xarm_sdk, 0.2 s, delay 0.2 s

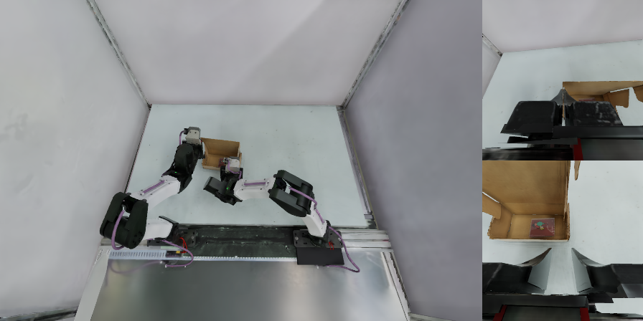R 282 51 58, 90 -12 -42, -13 -99 2, 44. L 380 202 174, 97 -12 -21, -12 -99 -1, 1. Camera -179 2 985, 50 2 -87, 1 -100 -1
right.set_servo_cartesian([281.9, 51.1, 58.4, 177.7, -65.3, -5.1])
right.set_gripper_position(427)
left.set_servo_cartesian([379.7, 201.9, 173.8, -177.9, -77.7, -9.0])
left.set_gripper_position(7)

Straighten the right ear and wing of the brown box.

right.set_servo_cartesian([281.9, 51.1, 58.3, 178.0, -65.4, -5.4])
right.set_gripper_position(421)
left.set_servo_cartesian([378.5, 201.7, 172.6, -176.0, -77.1, -10.9])
left.set_gripper_position(173)
